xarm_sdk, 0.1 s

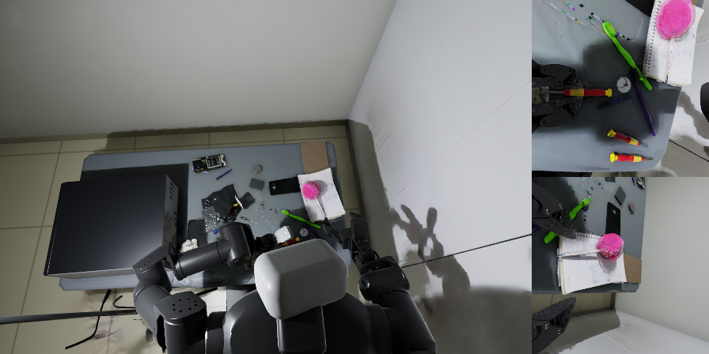R 374 -229 112, 80 13 -59, 16 -99 0, 92. L 283 -17 21, 18 -49 -85, -94 -35 0, 12. Camera 66 47 1274, 38 0 -92, -5 -100 -2
right.set_servo_cartesian([374.3, -229.1, 112.3, -179.7, -54.1, 9.0])
right.set_gripper_position(850)
left.set_servo_cartesian([282.8, -17.5, 21.1, 180.0, -31.8, -69.7])
left.set_gripper_position(108)

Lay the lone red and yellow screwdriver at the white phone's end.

left.set_servo_cartesian([283.8, -18.1, 21.9, 179.9, -31.9, -69.6])
left.set_gripper_position(245)
